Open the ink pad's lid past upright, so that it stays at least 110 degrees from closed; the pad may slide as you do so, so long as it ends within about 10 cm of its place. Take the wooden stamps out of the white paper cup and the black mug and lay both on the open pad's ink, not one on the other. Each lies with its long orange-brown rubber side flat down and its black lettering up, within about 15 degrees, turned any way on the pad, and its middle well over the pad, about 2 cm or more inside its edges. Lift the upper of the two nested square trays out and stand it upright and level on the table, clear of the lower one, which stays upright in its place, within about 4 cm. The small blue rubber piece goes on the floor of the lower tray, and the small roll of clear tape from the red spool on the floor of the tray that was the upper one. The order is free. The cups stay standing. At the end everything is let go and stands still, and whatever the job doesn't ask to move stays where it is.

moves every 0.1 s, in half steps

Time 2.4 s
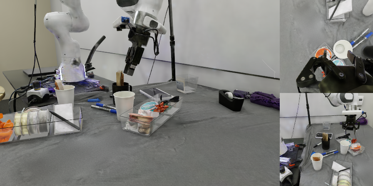C516 R488539442469593480472511595063e429422527

R595546464500464504500
R595546464501464506500
R570534469500474504500
R556540469500480504500
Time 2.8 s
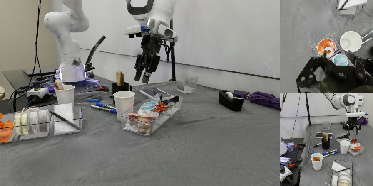C516 R499546440471593476457510590063e435429522

R543544471498482503500
R537546472499484502500
R530536476499488502500
R521532478499492502500
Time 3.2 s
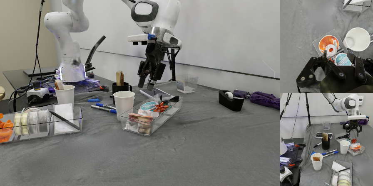C516 R502552438471592475452509588063e439434520

R515528481
R512526482
R511524483
R509522482
